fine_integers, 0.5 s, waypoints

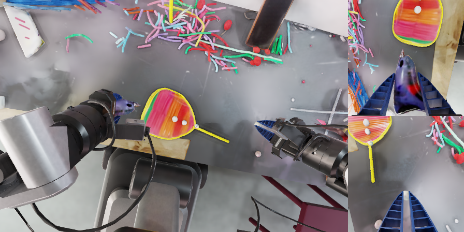R 295 -273 69, 19 47 -86, 93 -37 0, 11. L 260 169 131, 25 -16 -96, -97 -6 -24, 51. Camera 297 63 699, -5 -9 -99, 21 -97 8
29485,-27349,6935,-23004,-15553,-6254,1078,25981,16897,13139,-22069,21104,-4516,5065

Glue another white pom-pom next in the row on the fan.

28487,-7842,8020,-18516,-15224,-8811,488,25984,16896,13149,-22049,21111,-4514,880
